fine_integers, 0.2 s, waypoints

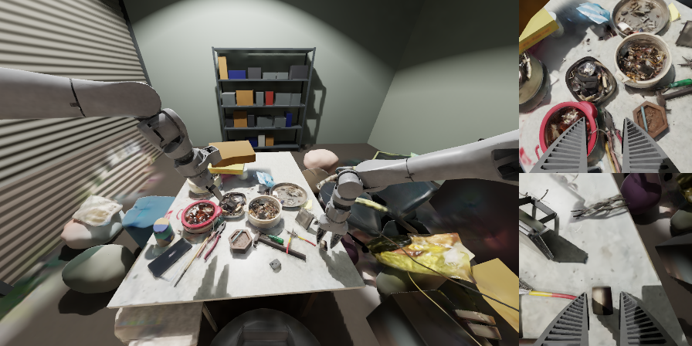R 446 -268 34, -1 1 -100, -36 -93 0, 47. L 525 212 252, 36 -12 -93, -62 -77 -14, 54. Base. Camera 47 26 665, 84 0 -54, 0 -100 0
44552,-26780,3390,-30825,5821,103,4655,52493,21228,25243,-28879,10595,-6046,5411,0,0,0

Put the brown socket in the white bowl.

44515,-26802,2455,-30832,5819,124,4583,52493,21228,25243,-28883,10596,-6065,5498,-17,-2,1
